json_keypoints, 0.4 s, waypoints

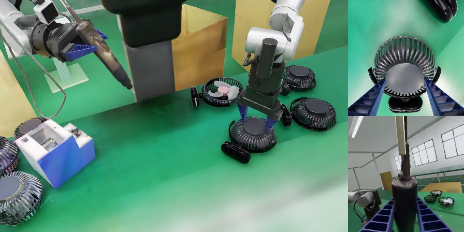R 339 -204 409, 77 56 30, 63 -74 -23, 37. L 411 200 57, 0 0 -100, 87 50 0, 74. Camera 933 -214 700, -70 20 -68, 33 94 -6
{"right": {"points": [246.4, -271.4, 372.7, 320.9, -182.8, 415.2, 356.7, -224.9, 402.2]}, "left": {"points": [410.8, 200.1, 177.1, 451.6, 223.9, 57.2, 370.6, 176.9, 56.9]}}

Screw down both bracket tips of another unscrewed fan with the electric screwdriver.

{"right": {"points": [245.9, -271.5, 373.3, 332.5, -196.8, 411.2, 345.0, -211.7, 406.6]}, "left": {"points": [409.4, 200.3, 175.0, 456.8, 227.9, 55.1, 361.9, 173.0, 55.0]}}
